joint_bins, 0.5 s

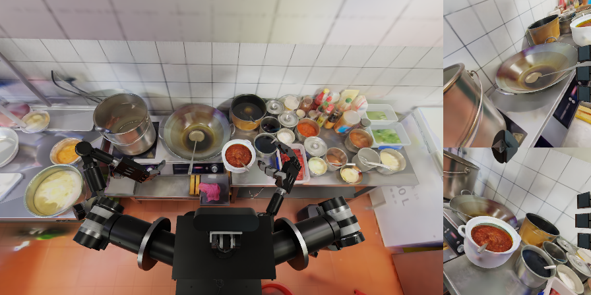R joints 93 -80 -131 -106 86 -86 -54, 361 -226 335, 52 71 -48, -60 70 38, 114, tips -112 -40 144, -162 -174 131, -136 -195 131, -109 -214 123. L joints -83 -42 -143 92 -99 -136 -28, 417 446 187, 92 0 -38, 0 -100 -1, 114, tips -112 41 144, -161 174 130, -136 197 130, -109 216 122. Camera -123 23 1367, 47 -2 -88, 0 -100 2

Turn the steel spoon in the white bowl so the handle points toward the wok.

127 129 125 131 142 135 135 255 128 128 128 128 128 128 128 128 128 128 128 128 128 128 128 128 128 128 128 255 128 128 128 128 128 128 128 128 128 128 128 128
